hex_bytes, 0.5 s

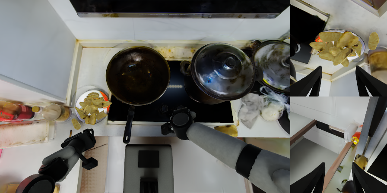R 208 592 -22, 42 77 -47, 3 51 86, 39. L -254 573 -17, -9 89 44, -90 12 -42, 49. Camera 763, 0 97 25, 100 0 0

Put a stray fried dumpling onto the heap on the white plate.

8008008008008008008DE771B179C08497C1771760
